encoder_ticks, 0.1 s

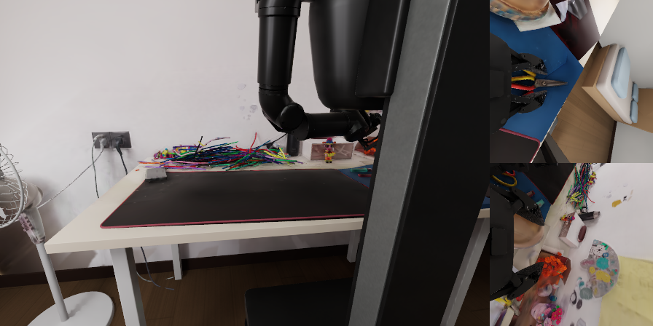R joints 32 -9 -59 -140 -1 42 77, 274 -446 238, 75 29 -59, 39 -92 4, 92. L joints -18 0 -77 -87 -31 16 -71, 40 -258 23, -55 -46 -70, -60 80 -6, 43. Camera -512 370 291, 95 -12 -29, -13 -99 0
2409,1951,1373,455,2039,2531,2923,92,1845,2046,1176,1062,1699,2226,1240,43

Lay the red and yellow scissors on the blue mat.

2409,1951,1373,455,2039,2531,2923,92,1845,2046,1175,1062,1700,2226,1240,44
